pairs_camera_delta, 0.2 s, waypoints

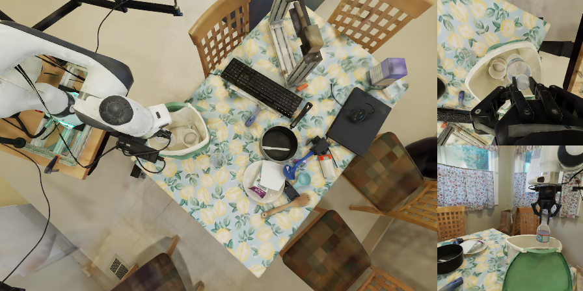R -235 -49 791, -1 9 100, -94 -34 2, 28. Camera 1086, 0 -15 -99

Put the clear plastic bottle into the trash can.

position x=+0 y=+4 z=+39 rotation rx=-0.2 ry=-0.1 rz=-0.8 grip=-28
